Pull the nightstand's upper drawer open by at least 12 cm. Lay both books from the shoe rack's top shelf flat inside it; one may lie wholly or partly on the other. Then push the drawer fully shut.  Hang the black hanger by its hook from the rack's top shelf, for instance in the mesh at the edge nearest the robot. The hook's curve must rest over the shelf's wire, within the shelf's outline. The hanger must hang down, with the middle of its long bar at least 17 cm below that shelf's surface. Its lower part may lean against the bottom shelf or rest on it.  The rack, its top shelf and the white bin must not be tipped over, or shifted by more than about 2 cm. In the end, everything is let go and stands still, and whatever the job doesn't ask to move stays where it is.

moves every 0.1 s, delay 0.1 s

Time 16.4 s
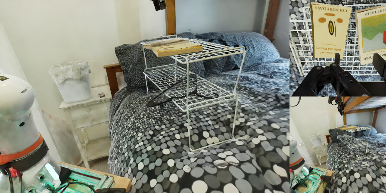C526 R517498435524597504474502597060e407455362

R489500503501496504500
R491500502501497503500
R494499501
R496500500
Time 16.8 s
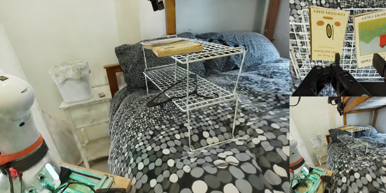C526 R515498436521598506472501596060e407455362

R498500499
hold
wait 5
R492506503500498499500
R485510506500496497500
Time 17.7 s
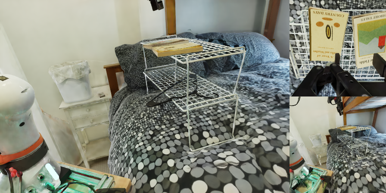C526 R514498436520598506471500596060e406455361

R464521515500491493500
R448530522501487489500
R429540528501483485500
R416546531502481483500
